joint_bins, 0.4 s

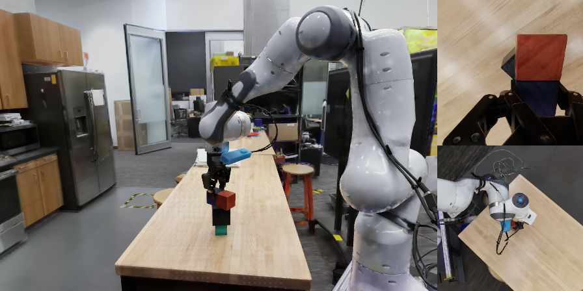R joints -11 7 3 -129 1 138 -8, 532 -73 150, -1 0 -100, 1 100 0, 50. Camera -75 641 529, 63 -75 -20, -77 -64 0

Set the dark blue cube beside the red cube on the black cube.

128 129 128 130 128 126 128 255
